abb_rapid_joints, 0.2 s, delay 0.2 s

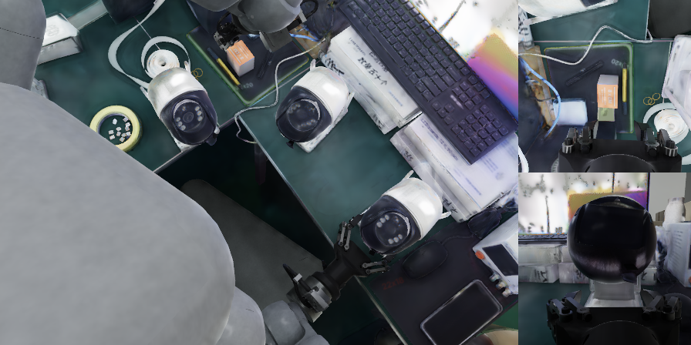R joints -68 45 -40 95 19 38 77, 363 -259 48, 97 -21 -13, -21 -98 0, 89. L joints 124 81 -55 -92 -46 32 41, 495 217 162, 12 32 -94, -94 34 0, 54. Camera 104 -115 1075, 19 13 -97, 57 -82 0
T_ROB_R: MoveAbsJ [-67.9,44.6,-39.6,94.9,18.7,38.1,77.2], vmax, fine, tool0;
T_ROB_R: g_MoveTo 88.6;
T_ROB_L: MoveAbsJ [124.5,80.6,-54.7,-91.9,-46.1,31.6,40.6], vmax, fine, tool0;
T_ROB_L: g_MoveTo 54.5;

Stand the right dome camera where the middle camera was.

T_ROB_R: MoveAbsJ [-68.4,46.9,-32.4,91.0,21.7,38.1,69.4], vmax, fine, tool0;
T_ROB_R: g_MoveTo 89.4;
T_ROB_L: g_MoveTo 55.0;
